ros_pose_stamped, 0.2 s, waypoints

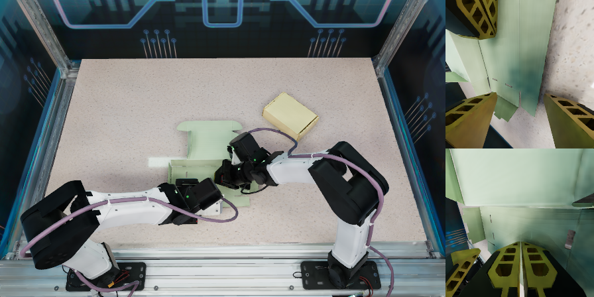R 271 14 14, 14 63 -76, 0 -77 -63, 0. L 208 100 30, 52 2 -85, -85 1 -52, 70. Camera -163 7 951, 50 -1 -86, -1 -100 0
right_pose: {position: {x: 0.2707, y: 0.0137, z: 0.0136}, orientation: {x: -0.939, y: 0.024, z: -0.068, w: 0.336}}
right_gripper: {position: 0.0000}
left_pose: {position: {x: 0.2080, y: 0.1004, z: 0.0302}, orientation: {x: -0.680, y: 0.682, z: -0.184, w: 0.197}}
left_gripper: {position: 0.0698}

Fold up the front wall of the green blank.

right_pose: {position: {x: 0.2677, y: 0.0082, z: 0.0077}, orientation: {x: -0.945, y: 0.028, z: -0.058, w: 0.320}}
left_pose: {position: {x: 0.2092, y: 0.0967, z: 0.0332}, orientation: {x: -0.683, y: 0.678, z: -0.188, w: 0.196}}
left_gripper: {position: 0.0705}
